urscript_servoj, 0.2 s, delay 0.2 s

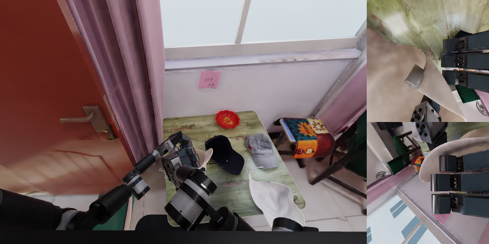R joints 114 -114 -124 -77 156 -81 113, 365 -70 446, 45 -88 -13, -85 -47 25, 0, tips -113 -76 121, -89 -85 107, -57 -91 105, -34 -107 99. L joints -96 -94 -100 41 -132 -38 -74, 480 -30 309, -56 -63 -54, 78 -19 -59, 33, tips -110 66 131, -101 104 129, -78 123 130, -56 143 123. Torso joints 23. Base. Camera 43 -2 1076, 66 1 -75, 1 -100 0
servoj([1.9847, -1.9851, -2.1562, -1.3455, 2.7305, -1.4183, 1.9744]) # right
rq_move(255) # right
set_thumb([-0.113, -0.076, 0.121]) # right
set_index([-0.089, -0.085, 0.107]) # right
set_middle([-0.057, -0.091, 0.105]) # right
set_ring([-0.034, -0.107, 0.099]) # right
servoj([-1.6730, -1.6407, -1.7467, 0.7239, -2.2999, -0.6621, -1.2839]) # left
rq_move(181) # left
set_thumb([-0.110, 0.066, 0.131]) # left
set_index([-0.101, 0.104, 0.129]) # left
set_middle([-0.078, 0.123, 0.130]) # left
set_ring([-0.056, 0.143, 0.123]) # left
set_torso([0.023])
set_base([0.000, 0.000, 0.0000])

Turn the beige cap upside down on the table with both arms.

set_index([-0.090, -0.085, 0.107]) # right
servoj([-1.6988, -1.6456, -1.7553, 0.6830, -2.3076, -0.6714, -1.2601]) # left
rq_move(180) # left
set_index([-0.102, 0.105, 0.130]) # left
set_middle([-0.079, 0.124, 0.130]) # left
set_ring([-0.057, 0.144, 0.124]) # left
set_base([0.000, 0.000, -0.0005])
